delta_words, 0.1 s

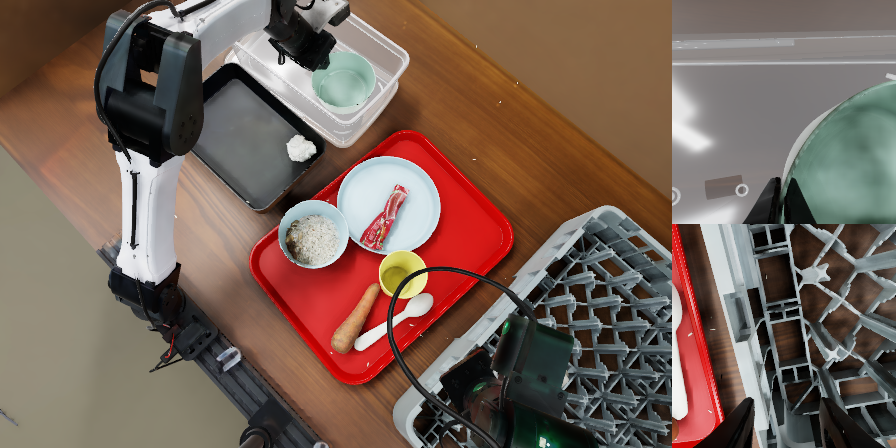R 192 621 -52, 14 99 9, 54 0 -84, 33. L -16 715 521, 42 89 16, 71 -22 -67, 5. Camera 772, 1 96 27, 100 -1 0

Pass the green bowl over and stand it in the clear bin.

R right 0 open 1 L left 3 down 6 near 1 cw 1 close 5
